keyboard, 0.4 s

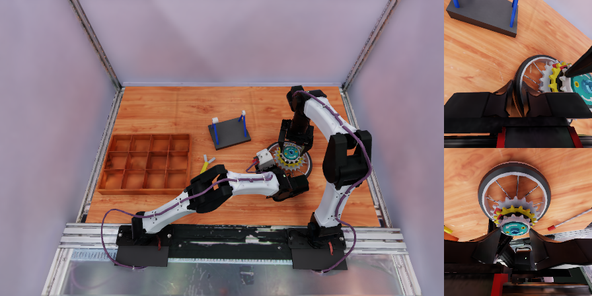R 254 833 483, 2 100 -3, 96 -3 -27, 69. L 162 909 452, -19 39 90, 89 -32 33, 23. Camera 936, -2 86 51, 100 2 0

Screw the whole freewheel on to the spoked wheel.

R> f1 e30 l1 x40 L> x5
